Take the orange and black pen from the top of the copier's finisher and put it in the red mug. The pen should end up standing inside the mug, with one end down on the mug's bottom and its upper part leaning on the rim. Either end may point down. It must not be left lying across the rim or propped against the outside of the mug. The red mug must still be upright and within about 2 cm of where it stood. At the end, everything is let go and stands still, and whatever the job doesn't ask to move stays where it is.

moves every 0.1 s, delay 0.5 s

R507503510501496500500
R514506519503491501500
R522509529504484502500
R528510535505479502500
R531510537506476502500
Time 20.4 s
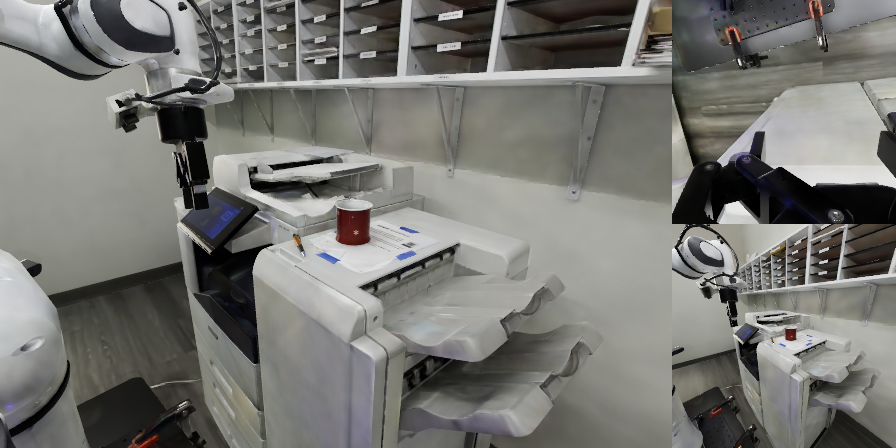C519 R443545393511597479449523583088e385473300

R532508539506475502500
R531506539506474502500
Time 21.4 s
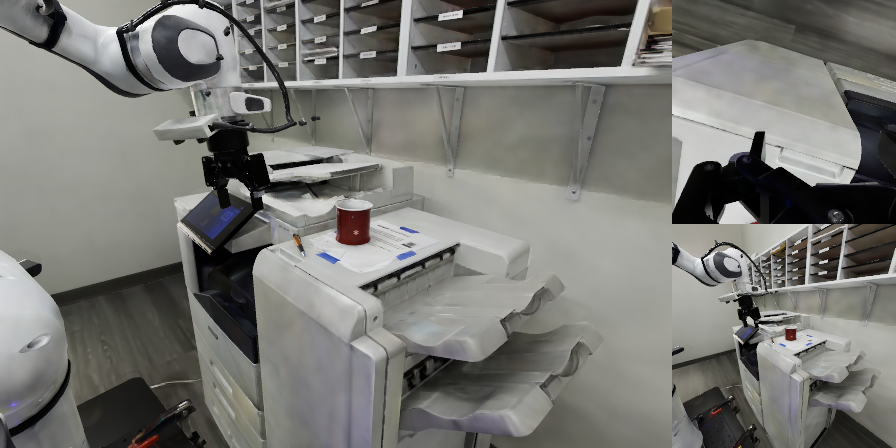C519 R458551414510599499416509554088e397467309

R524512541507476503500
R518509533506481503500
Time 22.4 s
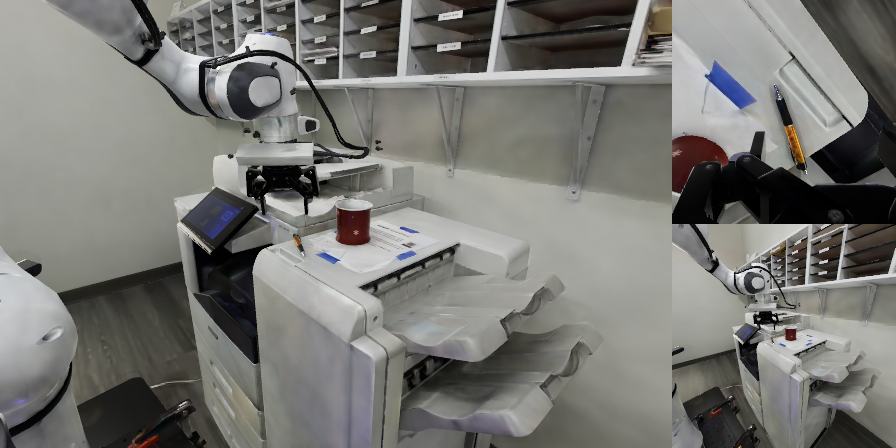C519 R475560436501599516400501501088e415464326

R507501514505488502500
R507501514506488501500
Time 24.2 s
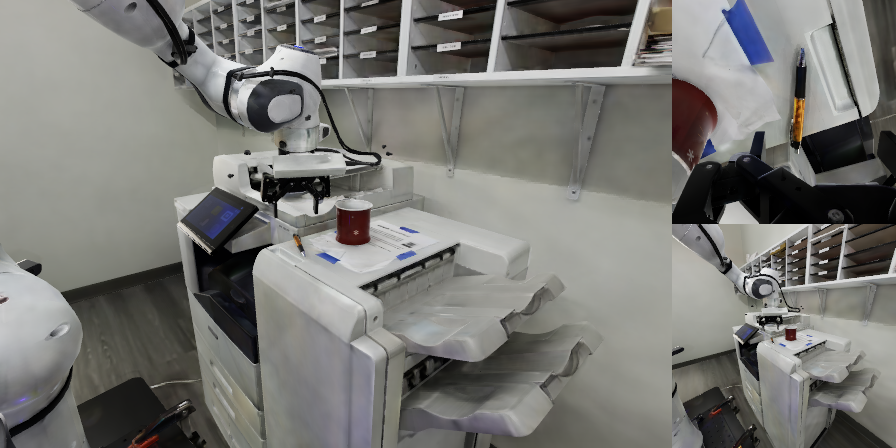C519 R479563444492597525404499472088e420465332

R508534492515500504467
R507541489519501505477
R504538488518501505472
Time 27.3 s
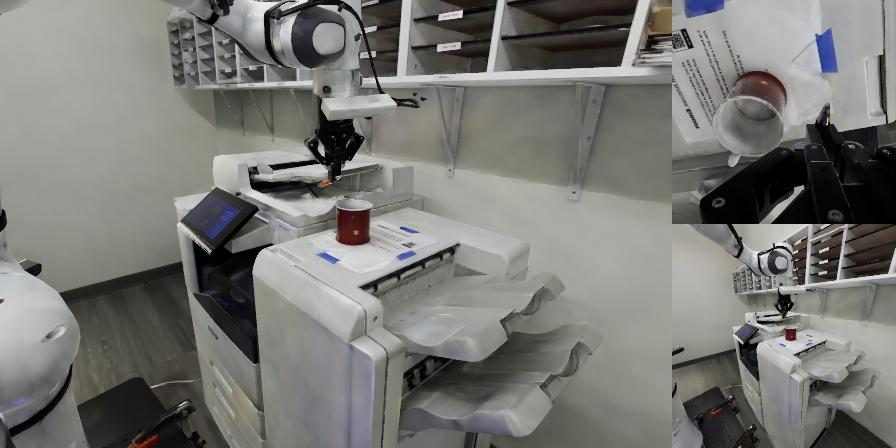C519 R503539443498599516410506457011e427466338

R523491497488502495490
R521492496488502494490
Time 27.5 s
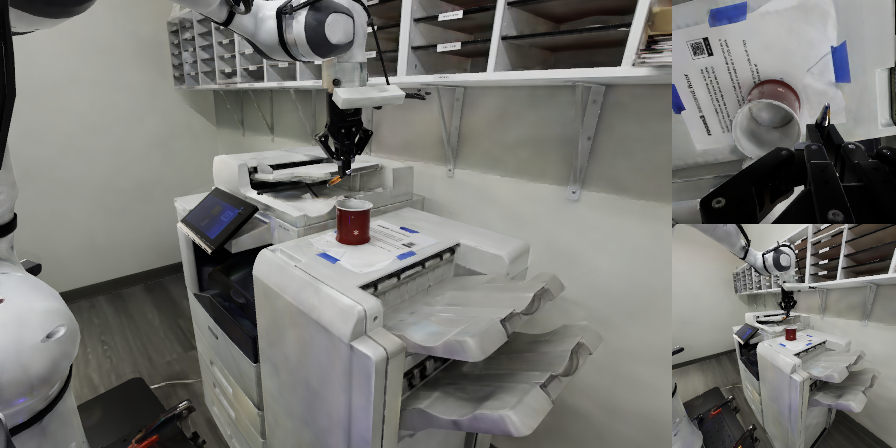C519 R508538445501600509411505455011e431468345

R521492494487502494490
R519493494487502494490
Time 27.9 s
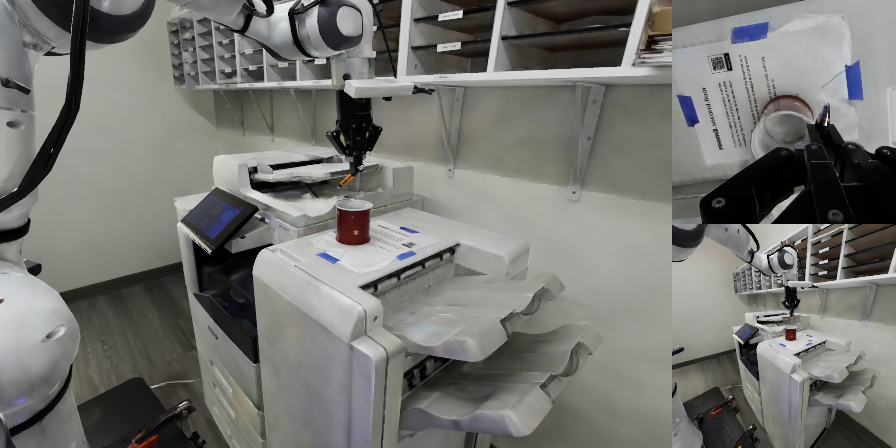C519 R514536446506600499412504452011e435472352

R518494494489502494490
R515494494491502496490
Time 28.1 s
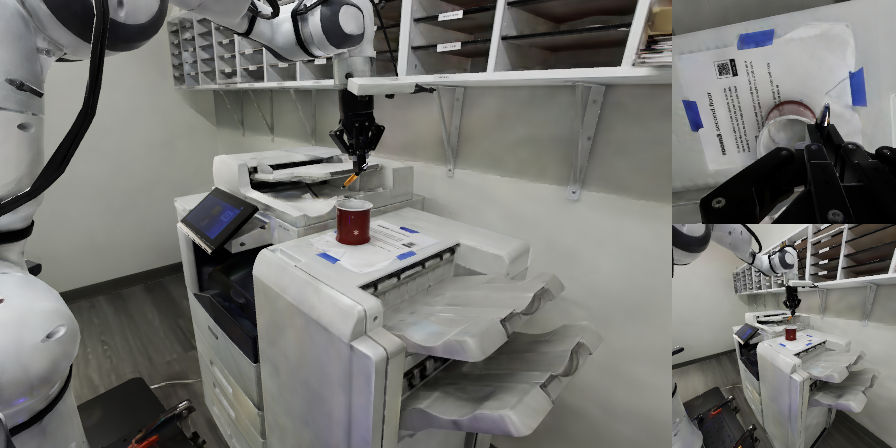C519 R516536447508600495413504451011e437474355

R512493493493503497490
R510493492494503497490
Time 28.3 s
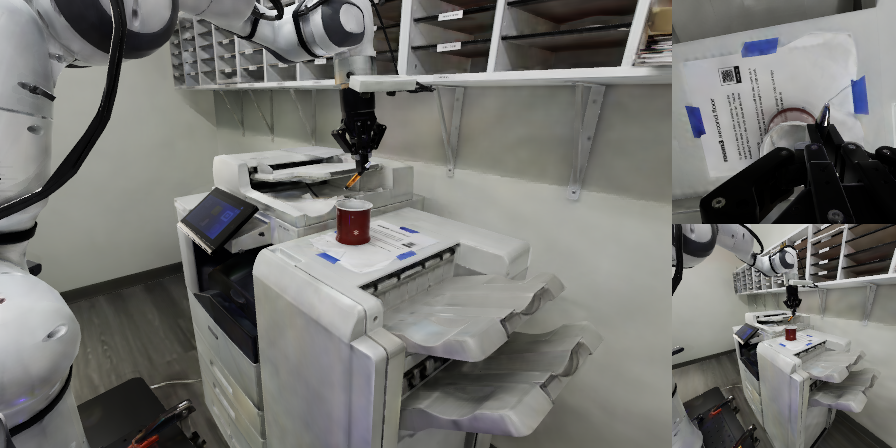C519 R518536447510599491414504450011e438475357

R509492491495503497490
R508493490495503497490
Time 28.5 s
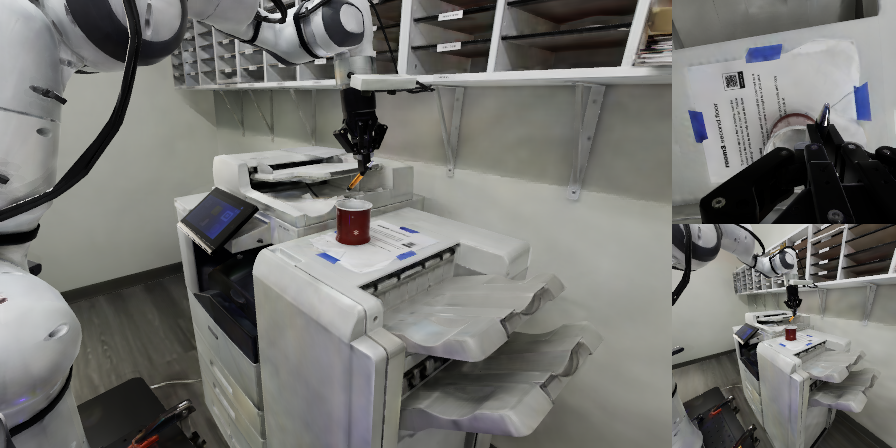C519 R519536447512599487414504449011e439477359

R506494492497503498490
R504497496498503499490
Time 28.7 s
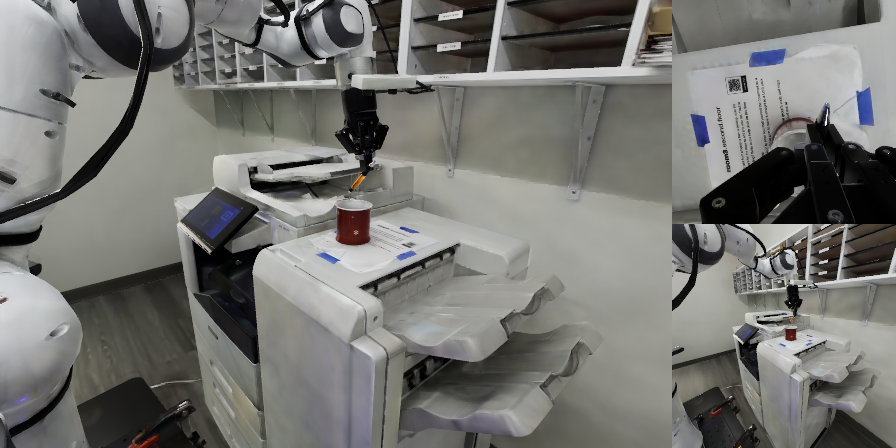C519 R520536448513598485414503449011e440478361

R503499498
R502501499
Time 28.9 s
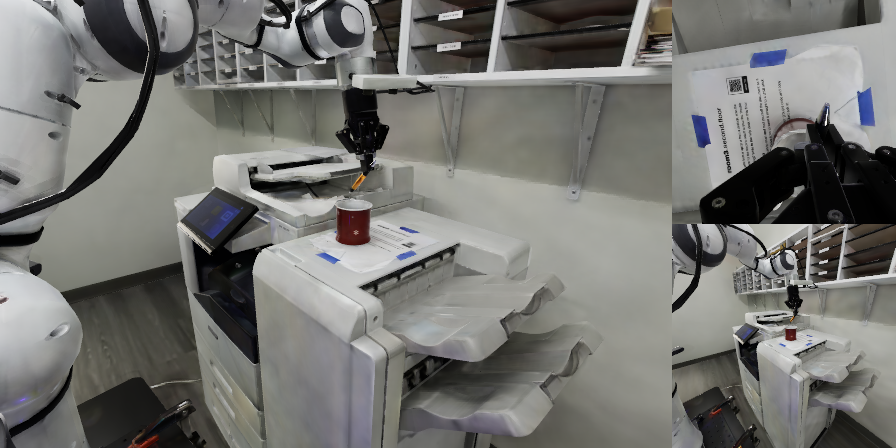C519 R521535448513598484414503449011e440478362

hold
hold
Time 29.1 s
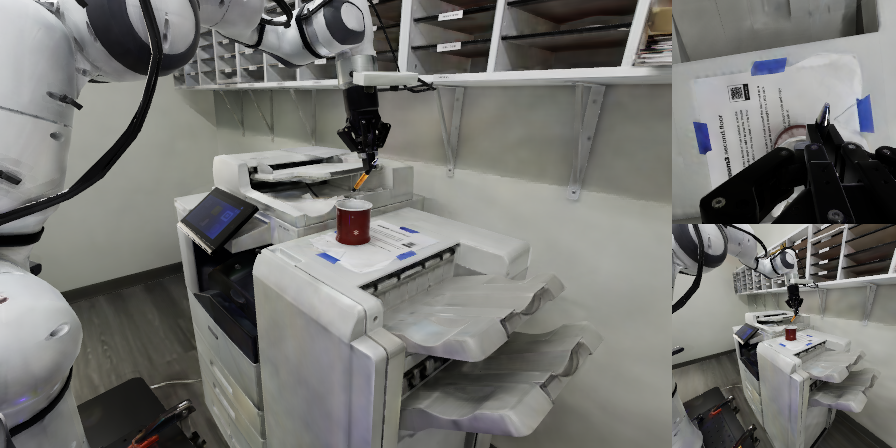C519 R522534446515597482414503449011e440479362

hold
hold
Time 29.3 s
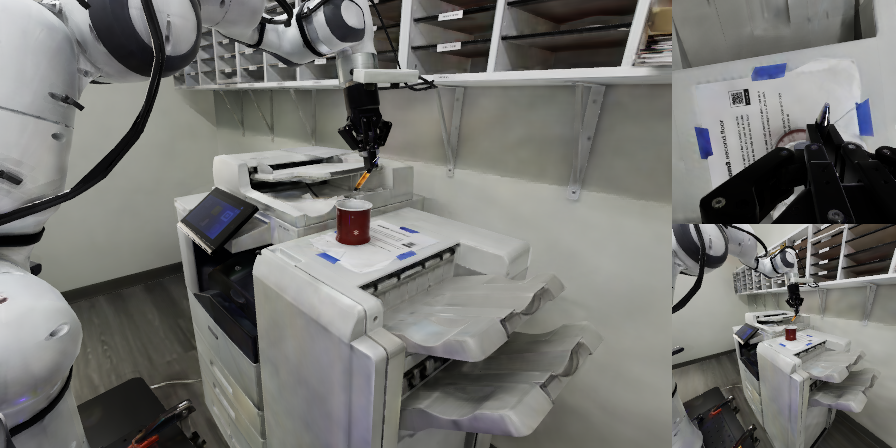C519 R522534446515597480414503450011e441479363

hold
R497510504497498498490
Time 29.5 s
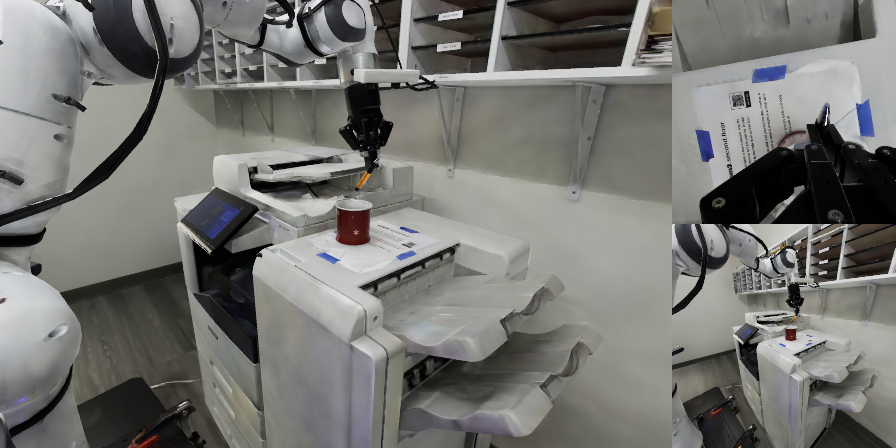C519 R523534445515597480413503451011e441479363

R495520508493497497490
R493529515488496494490
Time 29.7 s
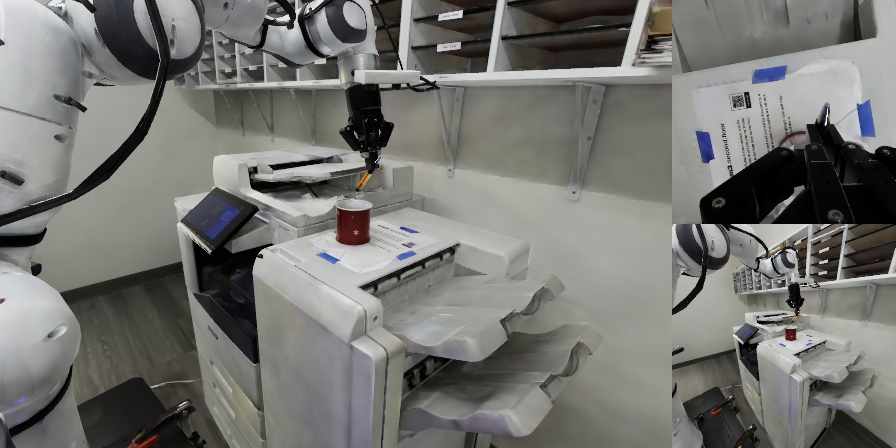C519 R523534445515597480413503451011e441480363

R491535520484495492490
R490536524481495491490
R491534526480495491490
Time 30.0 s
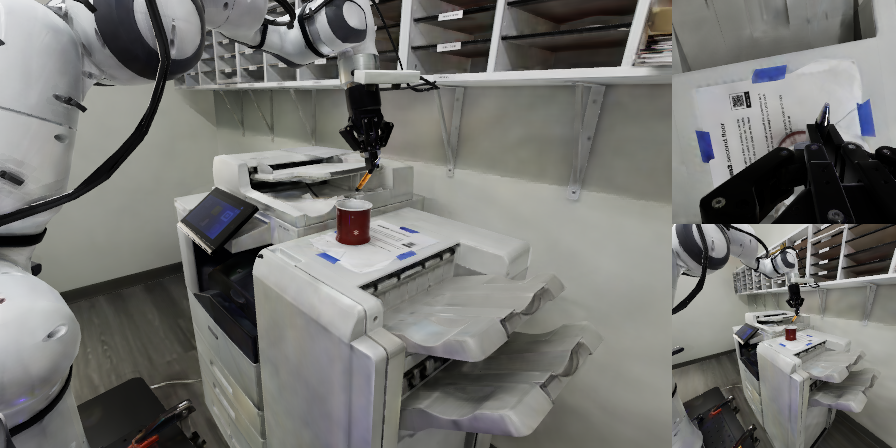C519 R523534446515597480413503451011e441480363

R493530524482495491490
R496526522485496492490
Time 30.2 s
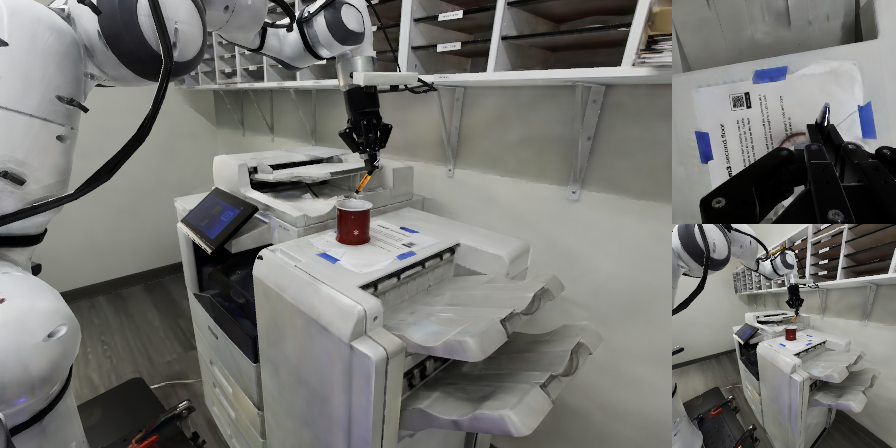C519 R522536446517596477414503450011e441480365

R499522516490497495490
R501517510495499497490
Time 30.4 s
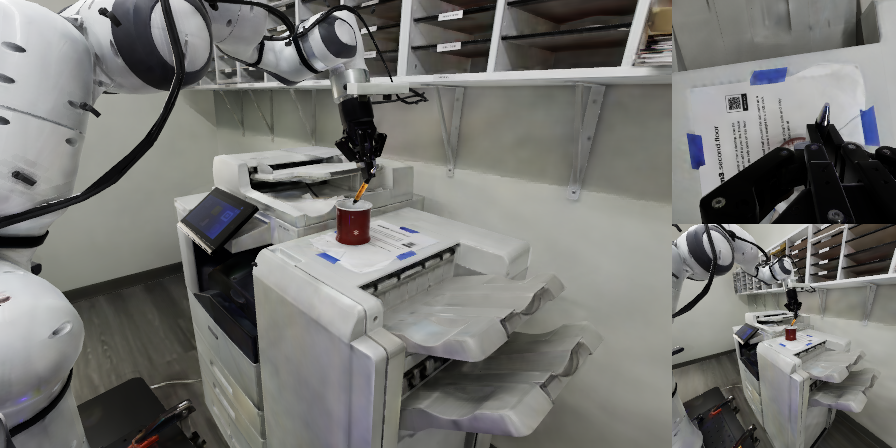C519 R521541448521593470415502447011e441483369

R502512506
R502508503
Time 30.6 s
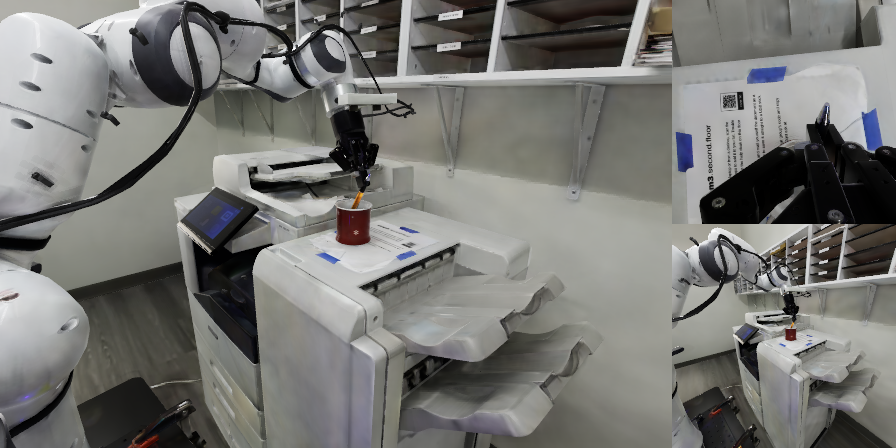C519 R519547452526588461417500445011e441488374

R501504502
R501502502
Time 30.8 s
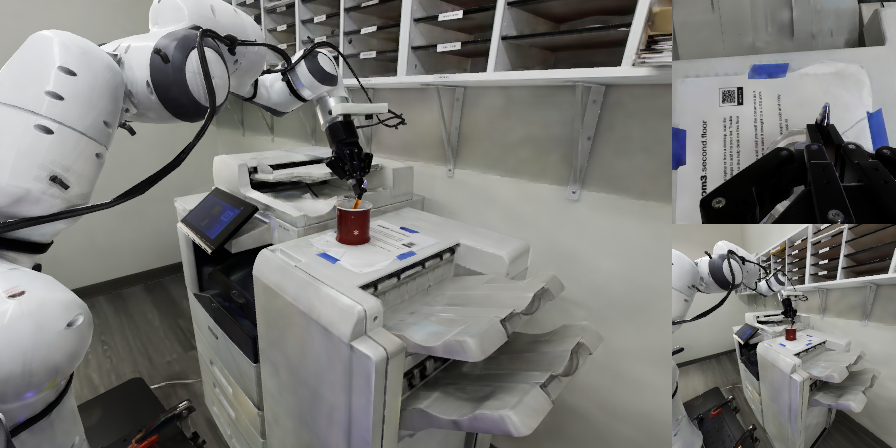C519 R517551455530584455418499443011e441493380

R501501502500499499529
R501501502500499499529
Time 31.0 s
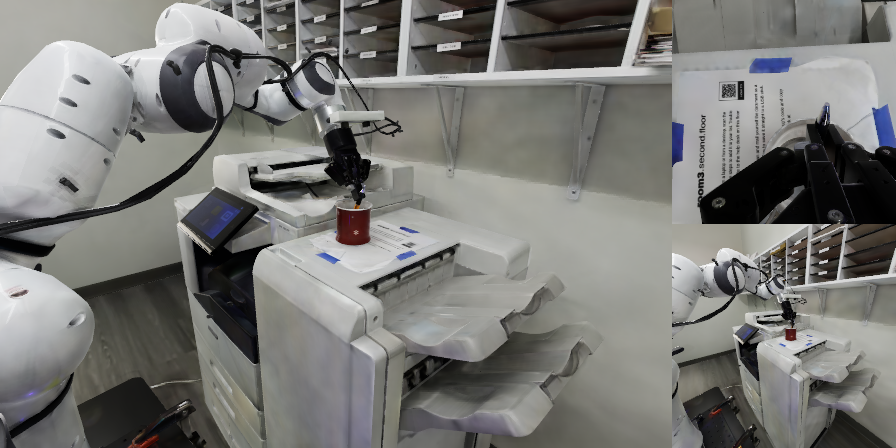C519 R517555456531583453418498442011e441495382

R501501502500499499529
R501501502500499499519
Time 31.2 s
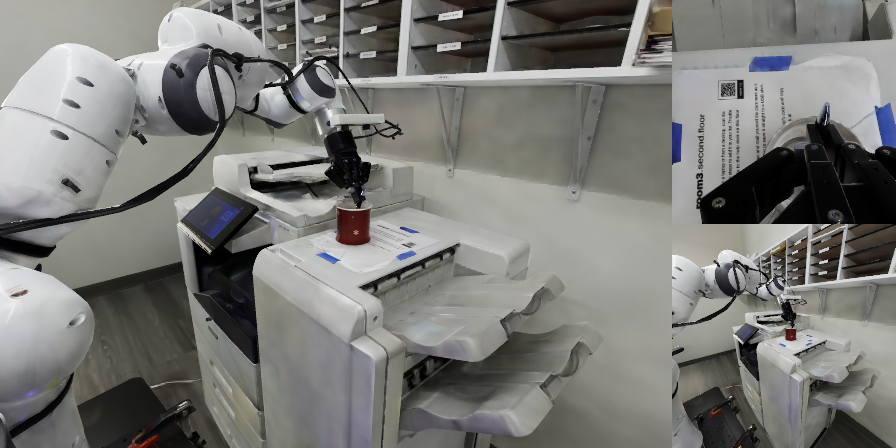C519 R517556456531582453418498443011e441496383

R497490501500499499523
R493480501500499499514
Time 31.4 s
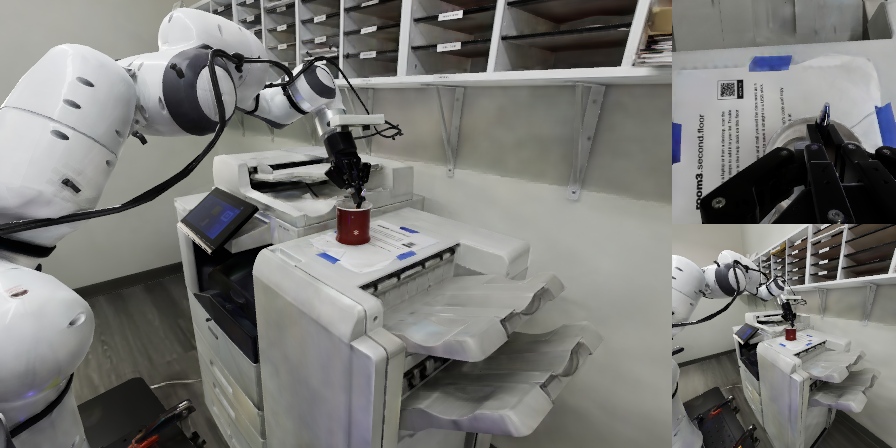C519 R517556456531582453418498443011e441496383

R488466500500499499540
R483456496499499500539
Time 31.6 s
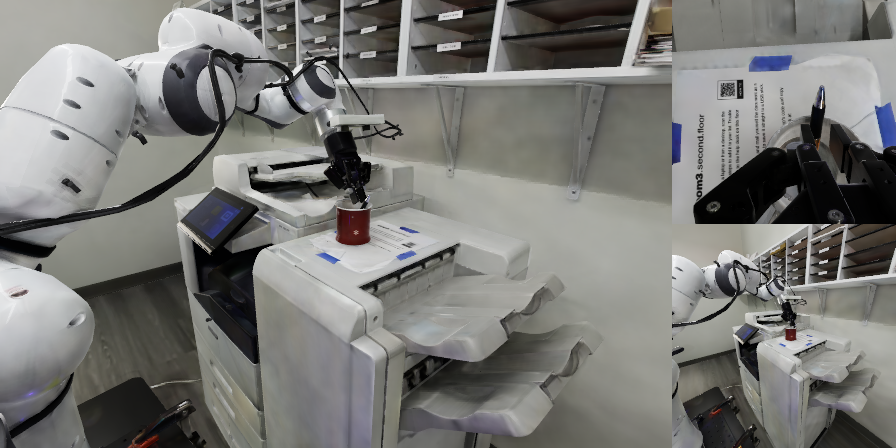C519 R517556456531582453418498443025e441496383

R483455494499499500535
R484458493499499501530
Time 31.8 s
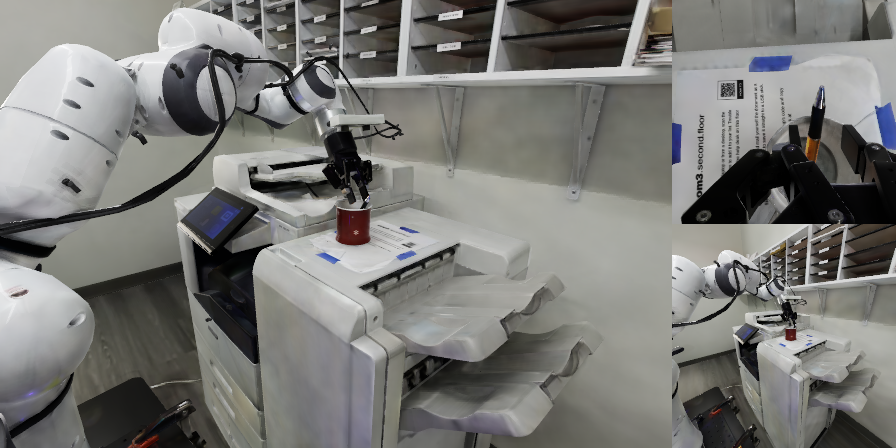C519 R517556456531582453418498443039e441496383

R489471493499498501520
R494483493498498502511
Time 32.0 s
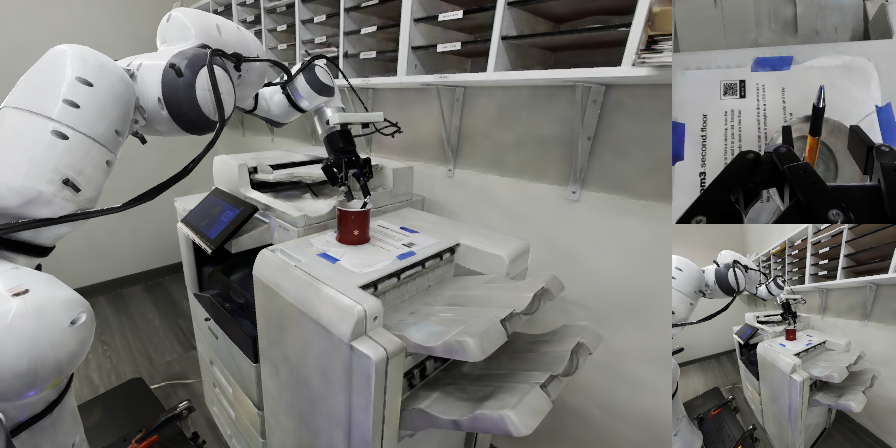C519 R517554457532582453418499443051e441496383

R497492494498498502500
R498496494498498502500
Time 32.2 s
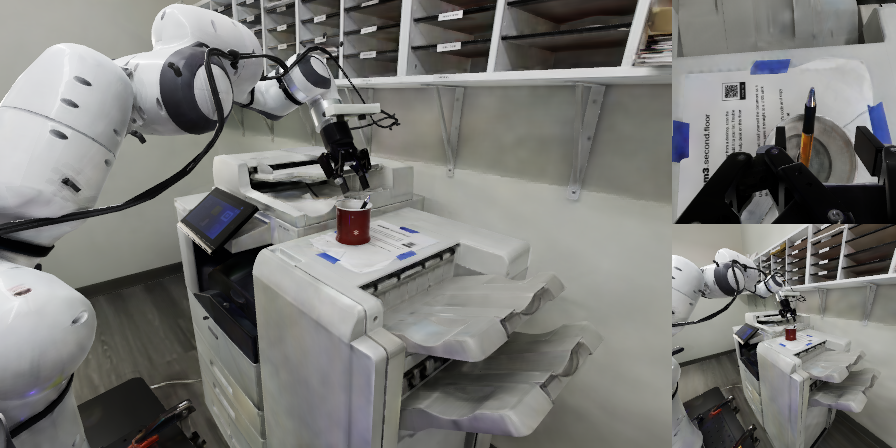C519 R515549458533582453418500443063e440496383

R498497495498498502500
R498497495498498502500
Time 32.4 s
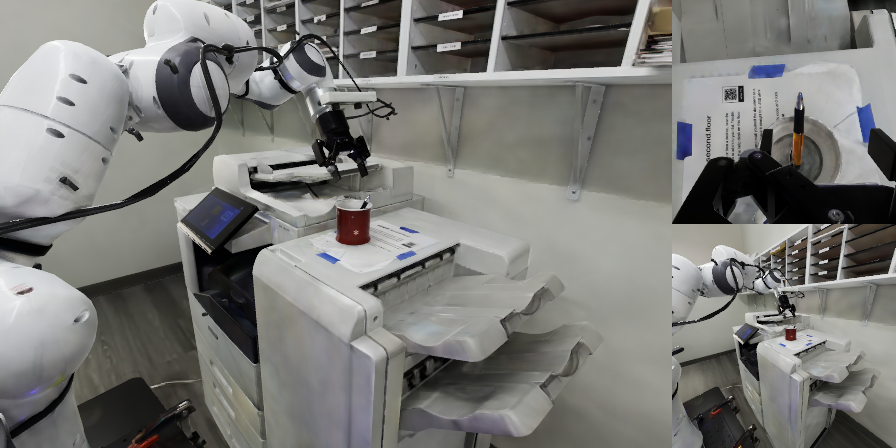C519 R513543457533582454417501443081e439495383

R498497495
R499497496
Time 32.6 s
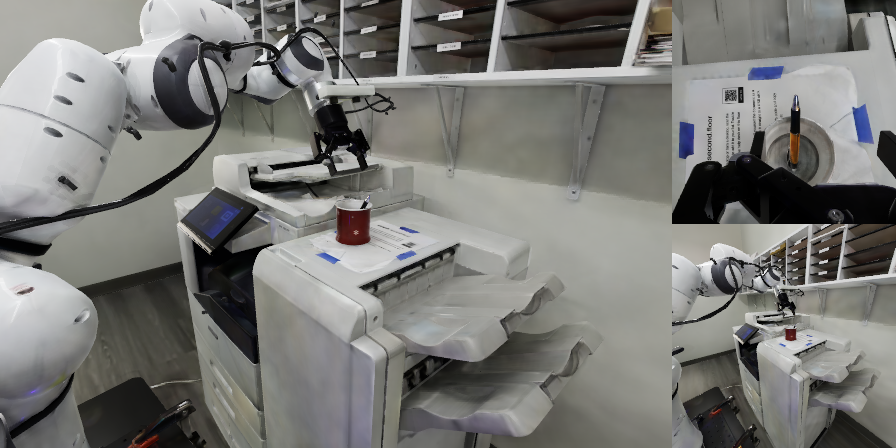C519 R512541457533583454418501443088e438494382

R499497497
R499497498
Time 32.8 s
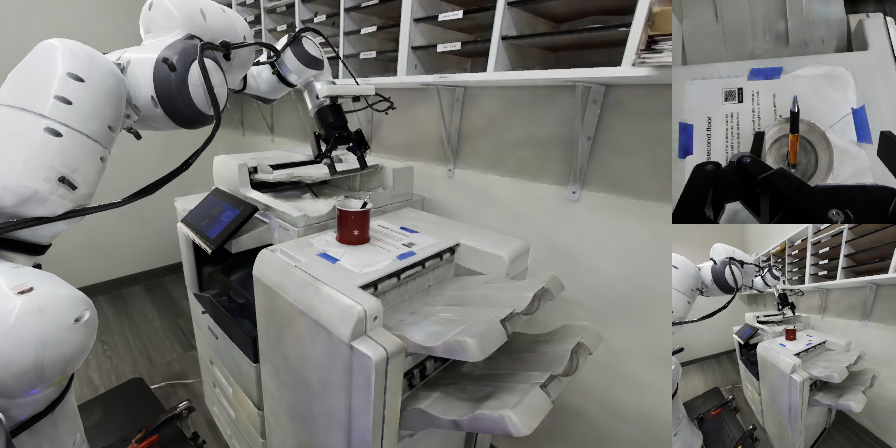C519 R512541457533582454418501443088e438494382

R499498499
hold
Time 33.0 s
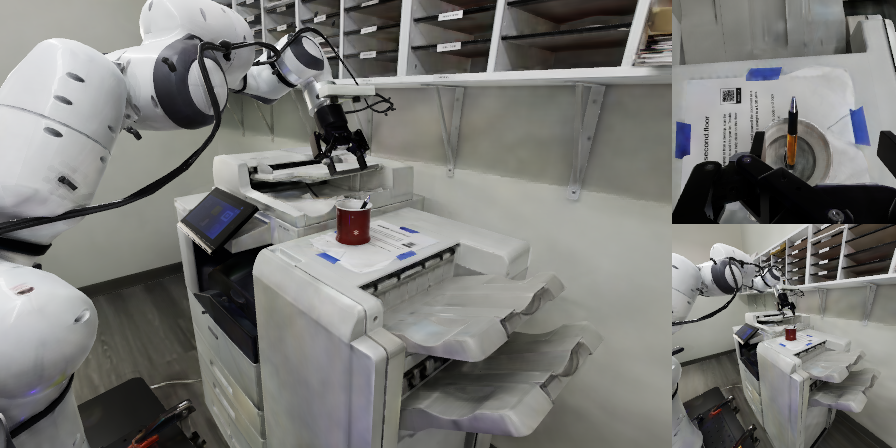C519 R512541457532582453418500443088e438494382

hold
hold
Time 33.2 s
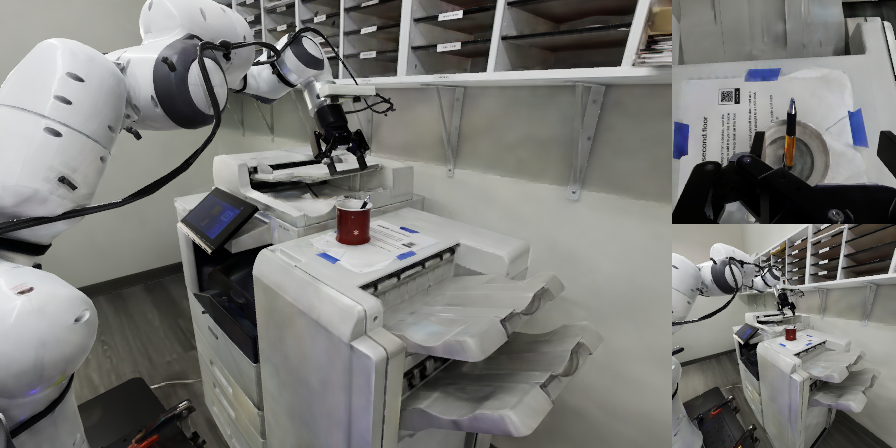C519 R512540456532582453419499442088e438494382

hold
hold
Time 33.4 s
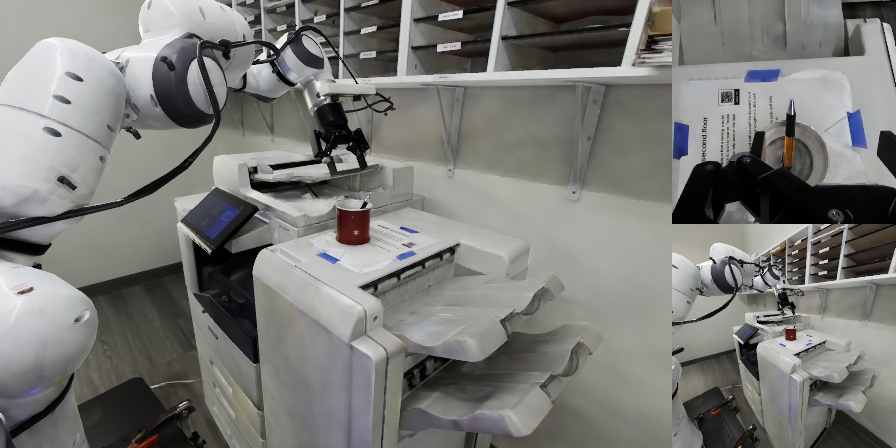C519 R512540456532582453419499442088e438494382

hold
hold
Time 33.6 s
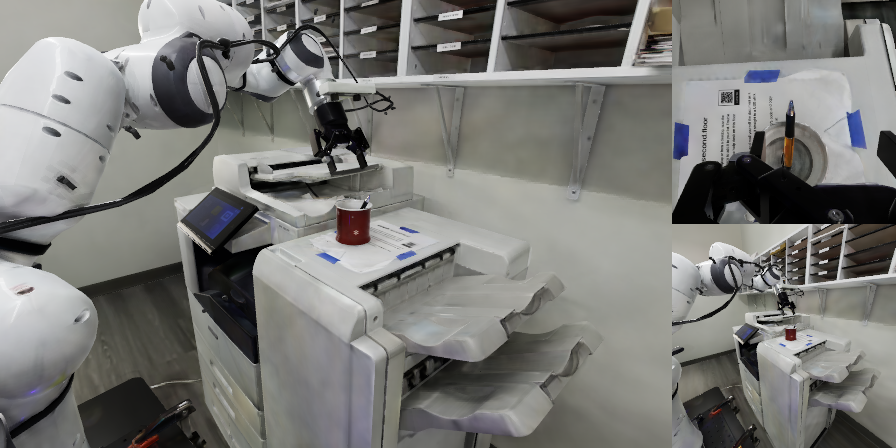C519 R512539456532582453419499442088e438494382

hold
hold
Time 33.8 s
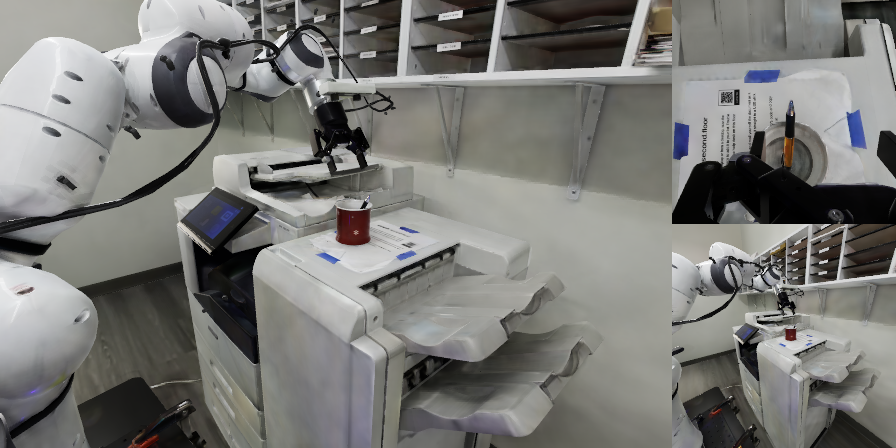C519 R512539456532582453419499442088e438494382

hold
hold
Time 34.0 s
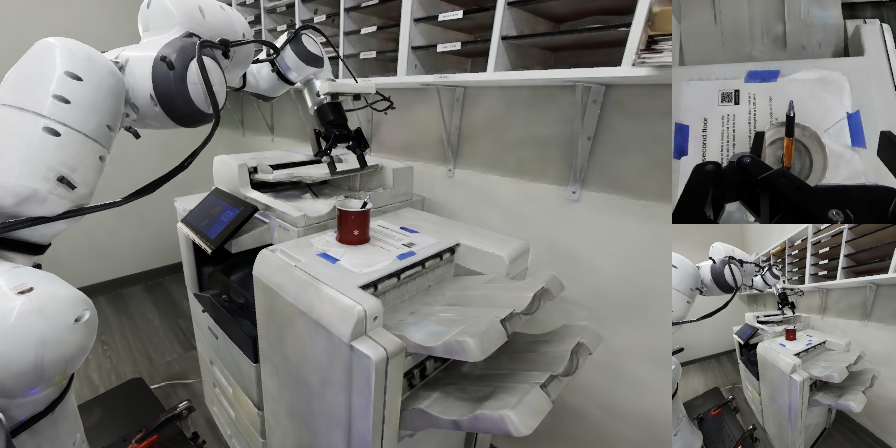C519 R512539456532582453419499442088e438494382

hold
hold
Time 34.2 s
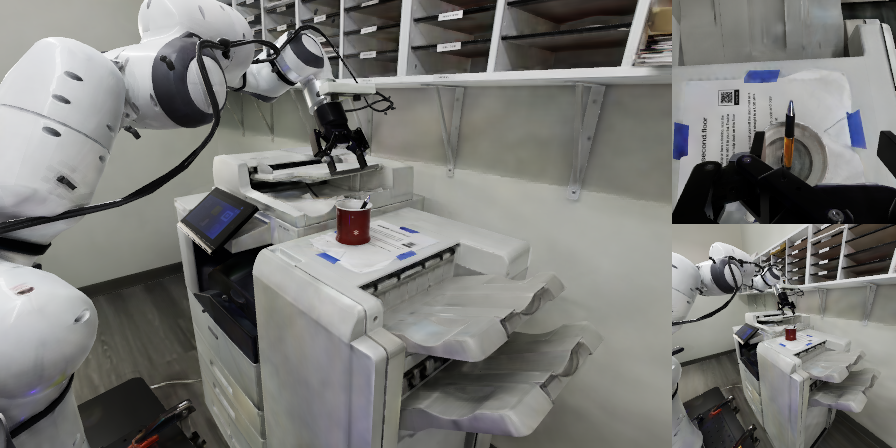C519 R512540456532582453419499442088e438494382

hold
hold
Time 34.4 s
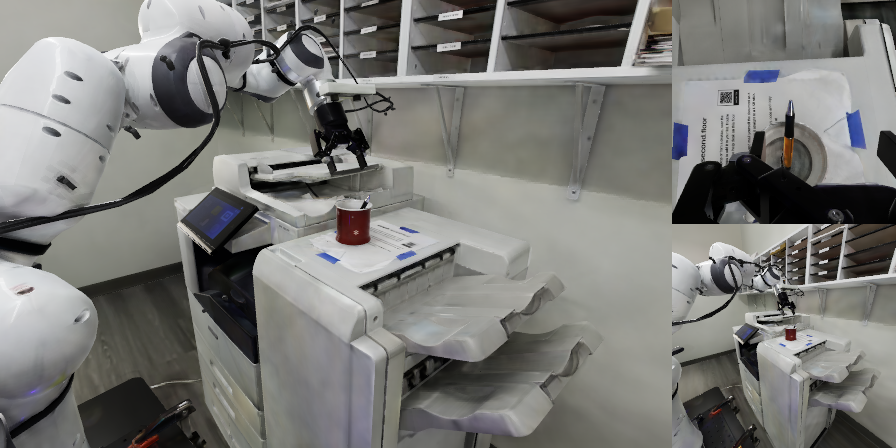C519 R512540456532582453419498442088e438494382

hold
hold
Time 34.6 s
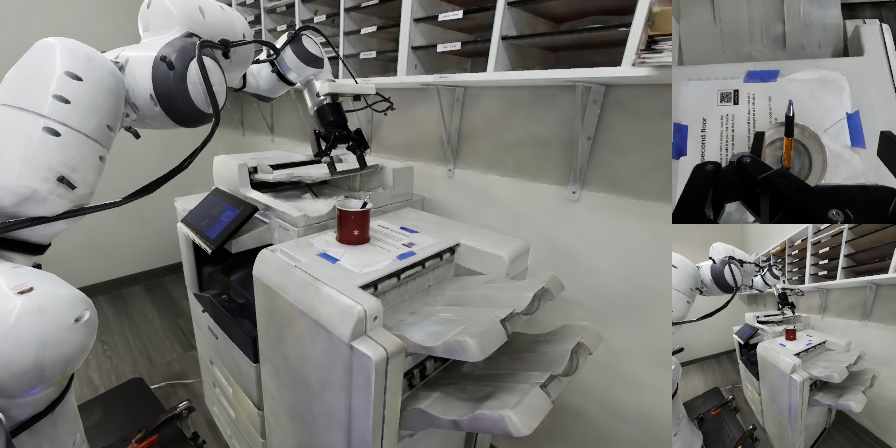C519 R512540456532582453419498442088e438494382

done
